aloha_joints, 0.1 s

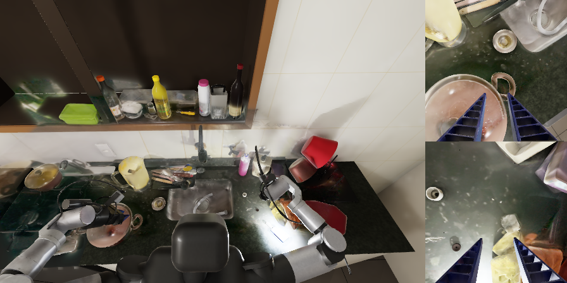R joints -37 -85 25 -110 -72 78 -75, 415 -398 83, 37 -8 -93, 31 -93 20, 49. L joints -54 140 -64 -126 141 39 132, 290 376 182, 42 -27 -87, -54 -84 0, 35. Camera -62 -55 1107, 67 -2 -75, -2 -100 0
[-0.939, 2.452, -1.122, -2.205, 2.460, 0.688, 2.307, 0.34, -0.653, -1.482, 0.431, -1.914, -1.253, 1.367, -1.304, 0.47]

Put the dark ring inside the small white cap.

[-0.939, 2.452, -1.122, -2.205, 2.460, 0.688, 2.307, 0.35, -0.804, -1.350, 0.527, -1.836, -1.344, 1.584, -1.466, 0.32]
